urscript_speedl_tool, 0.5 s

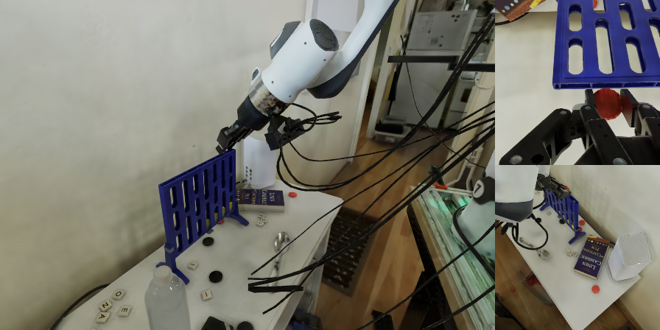R -55 232 619, -55 75 38, -56 1 -83, 32. Camera 503, 1 42 91, 100 -1 0

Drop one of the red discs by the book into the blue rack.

speedl(in_tool([0.001, 0.000, 0.002, 0.00, 0.00, 0.00]), a=5)
rq_move(255)
